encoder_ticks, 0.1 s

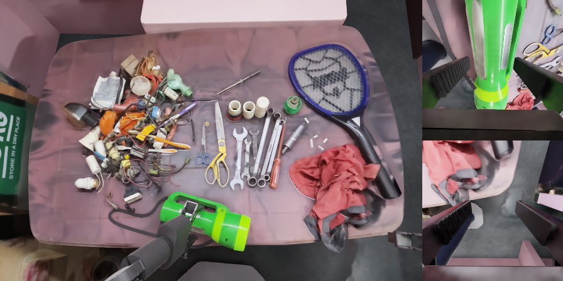R joints -57 63 89 -104 34 134 12, 463 -418 118, 0 0 -100, -1 -100 0, 74. L joints -107 -103 142 -107 -2 109 -133, 462 75 52, 24 -22 -94, 95 -17 28, 74. Camera 493 -10 806, 25 8 -97, 7 -100 -7
1402,2762,3057,868,2437,3577,2181,74,828,879,3664,830,2020,3283,529,74

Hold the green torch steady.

1402,2762,3057,868,2437,3577,2181,74,822,902,3677,854,2004,3248,521,75
